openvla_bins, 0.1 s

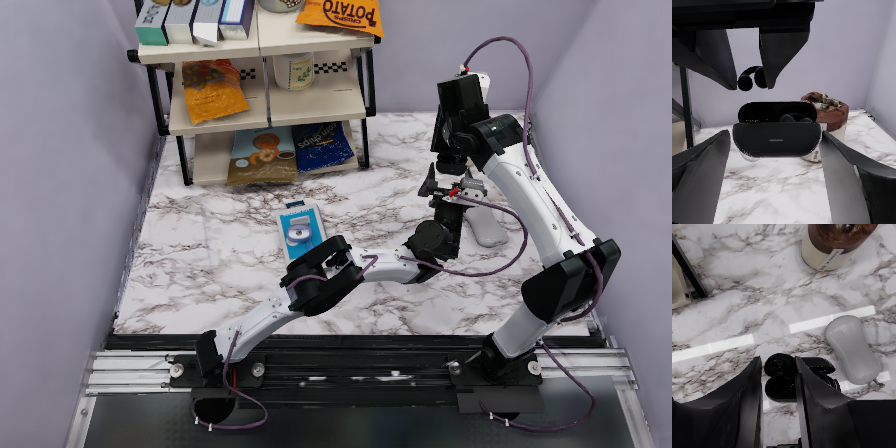R 242 -178 889, 14 -34 93, 98 15 -9, 26. L 252 -118 908, 17 -97 15, 99 16 -5, 69. Camera 959, 1 -50 -86

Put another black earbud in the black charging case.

129 132 130 129 127 129 51 128 128 128 127 128 128 69
